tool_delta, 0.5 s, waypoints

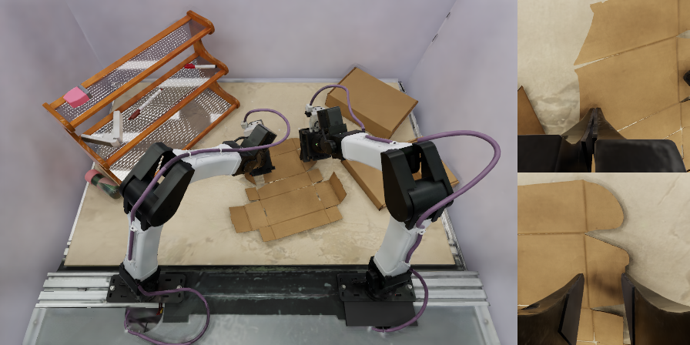R 167 832 530, -28 80 54, 95 14 28, 41. L 31 842 481, 26 81 53, 94 -34 6, 0. Camera 861, 0 88 48, 100 -1 0

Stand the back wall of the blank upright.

R505479487500501498487 L496493503503499500500
